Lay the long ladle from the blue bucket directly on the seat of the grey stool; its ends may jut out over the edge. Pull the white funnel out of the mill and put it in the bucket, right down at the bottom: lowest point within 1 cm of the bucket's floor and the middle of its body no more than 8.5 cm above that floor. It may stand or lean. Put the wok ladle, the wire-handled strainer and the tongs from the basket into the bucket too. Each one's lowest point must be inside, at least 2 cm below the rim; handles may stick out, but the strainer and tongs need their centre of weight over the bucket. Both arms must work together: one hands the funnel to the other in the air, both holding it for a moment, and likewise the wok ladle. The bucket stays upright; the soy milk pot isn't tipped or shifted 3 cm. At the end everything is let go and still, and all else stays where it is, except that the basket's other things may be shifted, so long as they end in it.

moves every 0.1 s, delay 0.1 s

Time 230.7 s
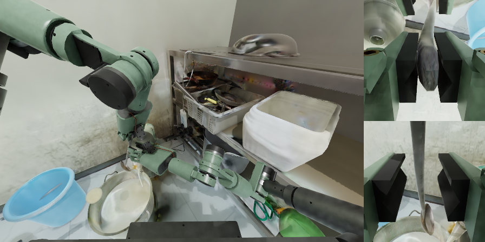C535 R443597341419520555557508582024e571627306 L445581340459584535434499425011e409483320 E500536

R494501503e498493509
R495501503e498492511
R497500502
R497500502
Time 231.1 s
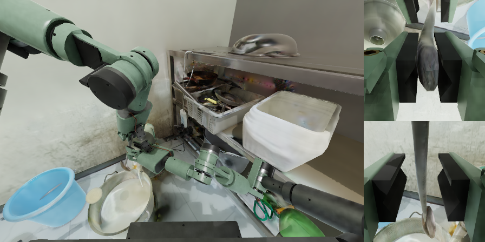C535 R441597342419520555557508582024e571626308 L445581340459584535434499425011e409483320 E500536

R496501503
R496501503
R497501502
R497501501
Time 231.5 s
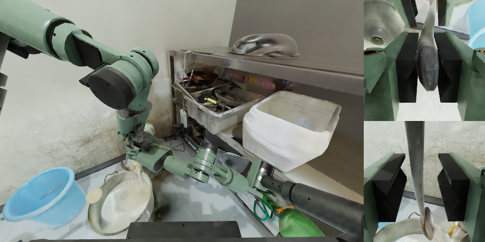C535 R440598343419520555557508582024e570625309 L445581340459584535434499425011e409483320 E500536

R496501502e498495505
R496501502e498495506
R497500502
R497501502
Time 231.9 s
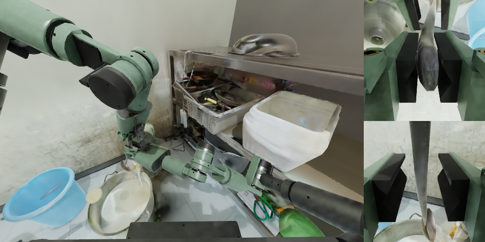C535 R438598344419520555557508582024e570624310 L445581340459584535434499425011e409483320 E500536

R497501502
R497501502
R497501502
R497500502
